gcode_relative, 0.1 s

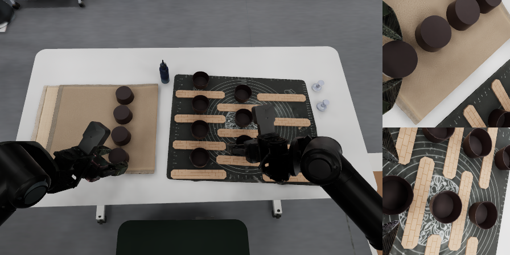R 431 -196 46, 49 10 -87, 18 -98 -2, 84. L 383 209 36, 38 -30 -88, -61 -79 0, 58. Camera 152 -1 854, 38 -3 -93, -2 -100 2

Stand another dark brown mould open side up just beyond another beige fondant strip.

T1 G91 G1 X2.7 Y4.8 Z6.8 A3.1 B1.3 C-0.8 S83.7
T2 G91 G1 X3.0 Y-5.6 Z13.0 A-1.5 B-0.5 C0.1 S47.9
